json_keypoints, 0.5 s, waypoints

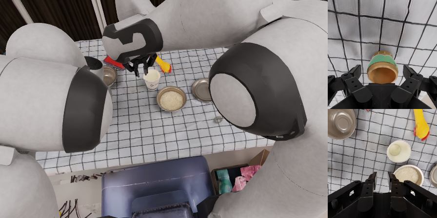R 538 -9 183, -1 0 -100, 17 -99 0, 24. L 453 255 36, -3 36 -93, -100 -8 0, 85. Camera -7 -3 819, 49 -9 -87, -17 -98 0
{"right": {"points": [538.5, -8.6, 303.0, 534.1, 12.7, 182.9, 541.7, -30.4, 183.0]}, "left": {"points": [456.6, 212.3, 148.1, 400.4, 250.7, 36.3, 504.9, 259.6, 36.0]}}

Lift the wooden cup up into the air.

{"right": {"points": [538.5, -8.8, 302.9, 534.1, 12.6, 182.9, 541.6, -30.6, 183.0]}, "left": {"points": [448.0, 275.4, 167.2, 397.8, 253.0, 48.4, 502.2, 261.9, 48.7]}}
